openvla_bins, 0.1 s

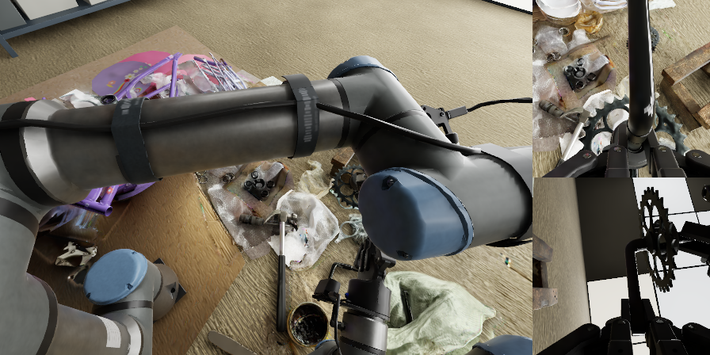R 230 104 516, 29 -86 42, 6 -42 -90, 13. L 199 -4 488, -17 -5 98, 94 -30 15, 16. Camera 779, 1 -56 -83

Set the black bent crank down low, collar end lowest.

128 128 128 128 128 128 87 128 128 128 128 128 128 1
